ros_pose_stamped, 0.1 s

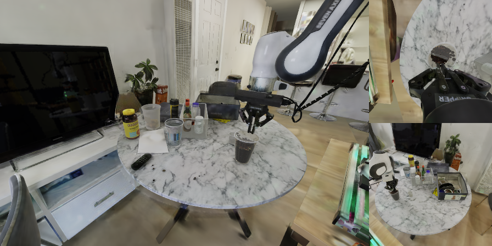R 373 90 147, -2 0 -100, 99 17 -2, 11. Camera 158 645 442, 68 -58 -45, -65 -76 0
pose: {position: {x: 0.3735, y: 0.0903, z: 0.1470}, orientation: {x: -0.644, y: -0.765, z: 0.007, w: 0.009}}
gripper: {position: 0.0111}

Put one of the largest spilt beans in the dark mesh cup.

pose: {position: {x: 0.3741, y: 0.0916, z: 0.1416}, orientation: {x: -0.644, y: -0.765, z: 0.001, w: 0.000}}
gripper: {position: 0.0000}
